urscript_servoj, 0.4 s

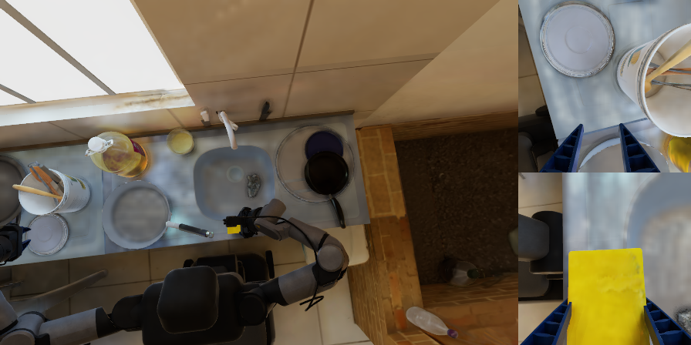R joints 80 -125 -76 -132 62 -45 45, 243 -152 177, -9 47 -88, 99 -3 -12, 65. L joints -80 118 -60 -75 103 94 24, 289 604 391, 20 19 -96, 97 -14 17, 35. Camera 280 -240 1453, 14 -2 -99, -10 -99 0
servoj([1.4032, -2.1894, -1.3285, -2.2967, 1.0842, -0.7893, 0.7940]) # right
rq_move(91) # right
servoj([-1.3880, 2.0517, -1.0535, -1.3016, 1.7980, 1.6329, 0.4267]) # left
rq_move(167) # left

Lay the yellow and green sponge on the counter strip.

servoj([1.4654, -2.1939, -1.2698, -2.3349, 1.1680, -0.7145, 0.7722]) # right
rq_move(4) # right
rq_move(166) # left
